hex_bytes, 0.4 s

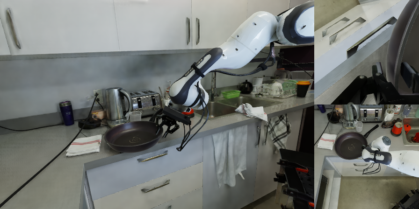R -4 356 747, -49 87 7, -86 -50 10, 36. Camera 573, -2 25 97, 100 7 0

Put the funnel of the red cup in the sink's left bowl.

8078037D5800800800992
